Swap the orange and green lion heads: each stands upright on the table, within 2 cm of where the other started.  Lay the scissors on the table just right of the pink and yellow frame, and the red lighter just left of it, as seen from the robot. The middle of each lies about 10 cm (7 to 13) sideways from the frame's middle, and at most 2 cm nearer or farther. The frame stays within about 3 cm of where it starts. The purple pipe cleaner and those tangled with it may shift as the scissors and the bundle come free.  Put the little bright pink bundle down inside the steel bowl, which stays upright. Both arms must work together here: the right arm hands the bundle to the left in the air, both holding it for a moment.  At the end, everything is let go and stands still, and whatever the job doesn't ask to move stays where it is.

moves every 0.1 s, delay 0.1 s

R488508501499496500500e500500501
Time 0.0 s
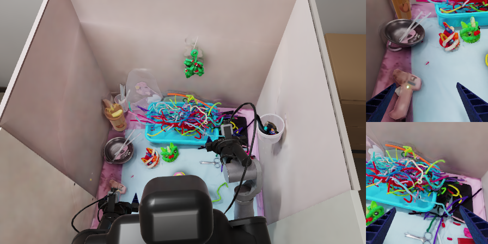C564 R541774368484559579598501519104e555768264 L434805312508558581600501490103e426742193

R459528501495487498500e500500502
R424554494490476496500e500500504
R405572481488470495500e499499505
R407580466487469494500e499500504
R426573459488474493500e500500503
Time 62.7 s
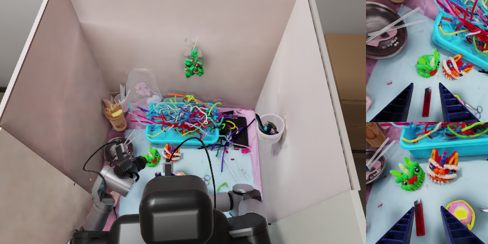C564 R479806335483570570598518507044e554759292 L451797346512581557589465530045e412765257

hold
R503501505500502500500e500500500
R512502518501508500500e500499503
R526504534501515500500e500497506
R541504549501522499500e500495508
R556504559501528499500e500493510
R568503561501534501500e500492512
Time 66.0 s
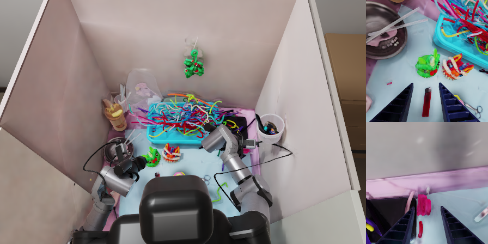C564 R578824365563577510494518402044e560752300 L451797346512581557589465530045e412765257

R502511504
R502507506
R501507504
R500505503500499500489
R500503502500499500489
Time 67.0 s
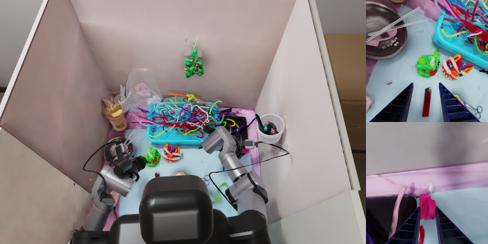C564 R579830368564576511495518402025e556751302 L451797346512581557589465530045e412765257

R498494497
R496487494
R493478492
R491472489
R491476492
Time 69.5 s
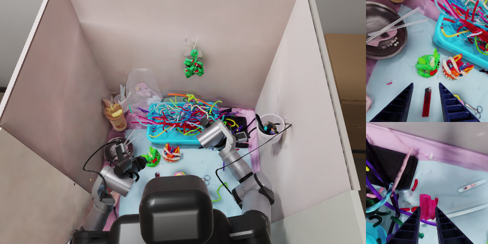C564 R558818362543590509528496404025e562749302 L451797346512581557589465530045e412765257

R460491501490474513490e500491509
R458489499490472514490e500490509
R456486497491471515490e500490509
R457483495493470515490e501490509
R456480493494469516490e501490508
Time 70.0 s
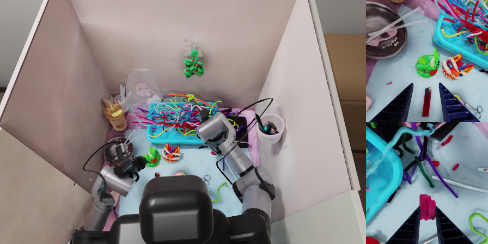C564 R536813360513599505573493432025e562745307 L451797346512581557589465530045e412765257

R456477491495468516490e500489509
R457474490496468517490e500489509
R459472488498468517490e500489508
R462471487499470516490e500489508
R464469485500470517490e500489508
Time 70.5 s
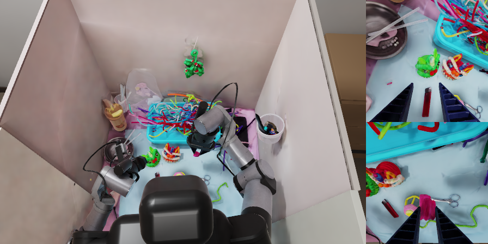C564 R513800354481598494597518484025e562739311 L451797346512581557589465530045e412765257

R467469484501471516490e500490507
R471470484502473516490e500490506
R474470483502475515490e500491506
R478472484503477514490e500491505
R480474484503479513490e500492505
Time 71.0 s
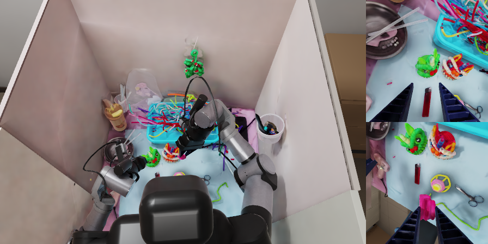C564 R497783346458589480583546531025e562734314 L451797346512581557589465530045e412765257

R484477485503482511490e500493504
R487481487502485509490e499494503
R491485490502488507490e500495503
R495490492501491505490e500496502
R497495495501495503490e500498501
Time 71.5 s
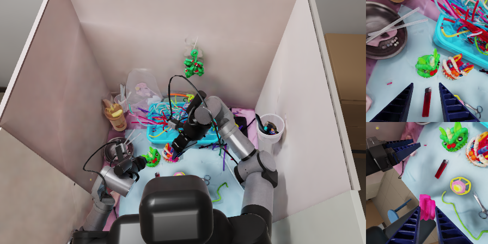C564 R490772339449580470560559554025e562731316 L451797346512581557589465530045e412765257

R499499497e500500500
R501501498
R501502498
R501502498
R501501499
R501501499
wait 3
L503500498500499498500e500500498
L513499495499497491500e499501492
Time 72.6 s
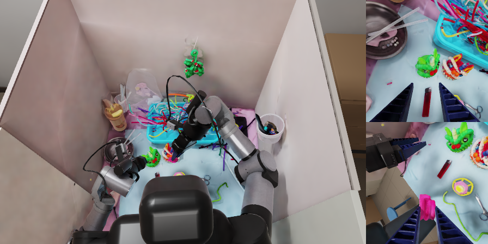C564 R489771338448580469558559556025e562731316 L451797346512581557589465531045e412765256

L526496489498496481500e498501484
L533489485498493472500e497501477
L536482482496490466500e497500471
L536474481494488463500e497499470
L533465482492487461500e498498470
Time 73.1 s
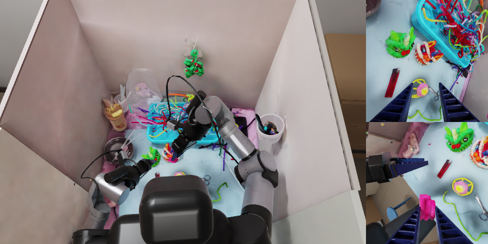C564 R489771338448580469558559556025e562731316 L468791340542571557559431542045e411765247

L527460483491487462500e498496470
L518459487491488465500e498496472
L512462489491490470500e499495476
L505470493493491477500e499496481
L502481496496495486500e500497488
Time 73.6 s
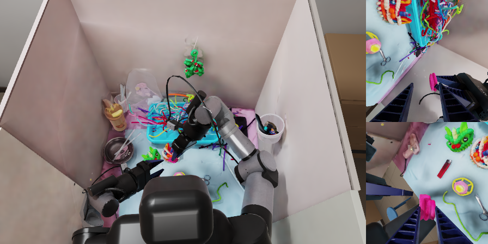C564 R490771338448580469558559556025e562731316 L480771333567544560498420560045e411764234

L499493498498498495500e500499495
L499498500
hold
hold
hold
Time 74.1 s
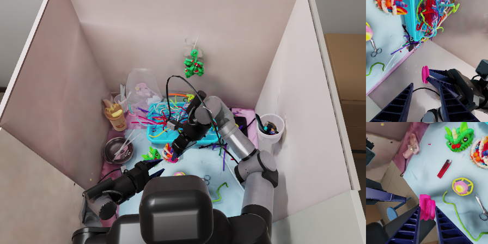C564 R490771338448580469558559556025e562731316 L480767332568540561490422562045e411763232

L506504505
L512508510
L510506507
L509505506
L509506508
L510505508e499502510
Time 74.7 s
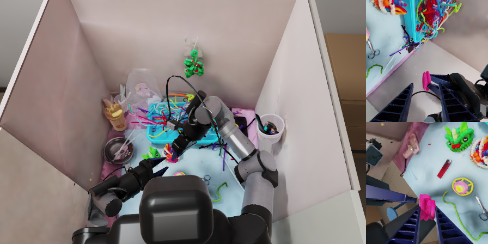C564 R490771338448580469558559556025e562731316 L484771336568540562489422562045e414765235

L507504506e496500509
L505504504
L504503504
L505502504
L505502504
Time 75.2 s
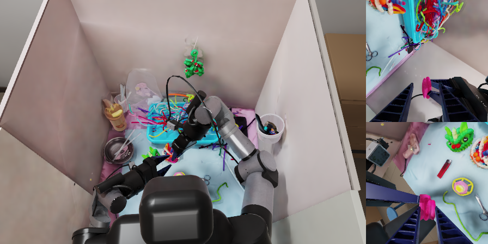C564 R490771338448580469558559556025e562731316 L487772338568540562490422562045e414766238

L505503504
L505502504e495499507
L503501503500500500460e494499506
L501501501500501500460
L500501501500501500470
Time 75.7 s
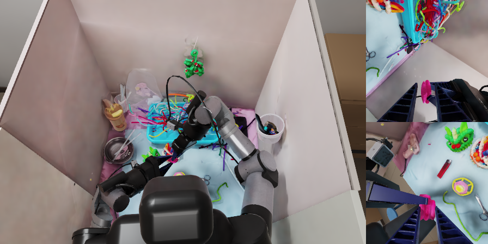C564 R490771338448580469558559556025e562731316 L489773340568540562489422562022e414766240

L500501500500500500488
L500500500500500500488
L499500500500500500488
hold
L500500500
L500501500
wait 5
R500500500500500500520
R500500500500500500520
R500500500500500500516
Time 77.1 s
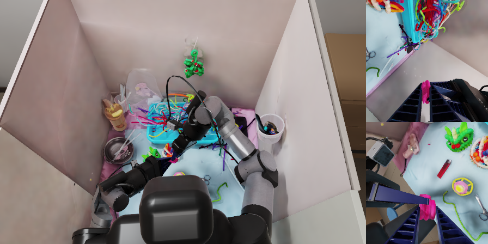C564 R490771338448580469558559556034e562731316 L489773340569539561489422562013e413766240

hold
hold
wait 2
R503495502
R506491503
R510483507
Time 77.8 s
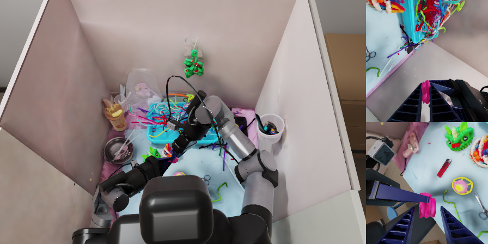C564 R490770338449580469558559556043e563730316 L489773340568540561489422562013e413766240

R513478510e513474507
R511480509e515472507
R510490507
R504496502
R501498501
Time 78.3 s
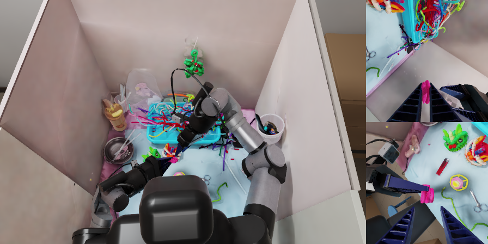C564 R495763342448580469558559556043e567722318 L489773340569539561489422562013e413766240

hold
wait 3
L498503503501500503490e500500502
L491513510504500510490e500501506
L482525519508501518490e500501511
L472536527509502526490e500501516
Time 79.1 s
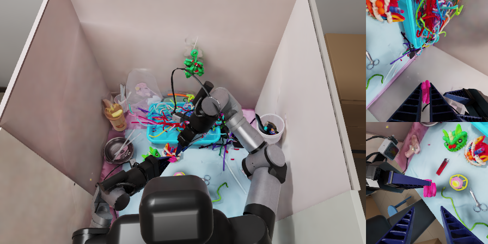C564 R495762342448580469558559556043e567721319 L486777343564544563498419558013e413766242

L461543534510503533490e500501522
L450543538511503537490e500500524
L441541540510504541490e500499525
L434537540508505544490e501498528
L430528538506505543490e501497528
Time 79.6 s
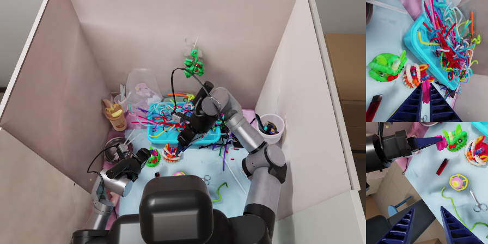C564 R495762342448580469558559556043e567721319 L460799360531565569557429542013e413766253

L429520533503505542490e501496527
L431511529500504539490e502496526
L439504524499504534490e502495523
L449499518498503528490e502496519
L461497512497501521490e502496515
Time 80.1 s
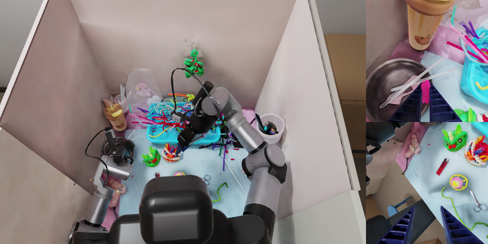C564 R495762342448580469558559556043e567721319 L426806373487571570593484533013e413764264

L477496507498500512490e501498510
L492498503500500505490e501499504
L498500501
hold
hold
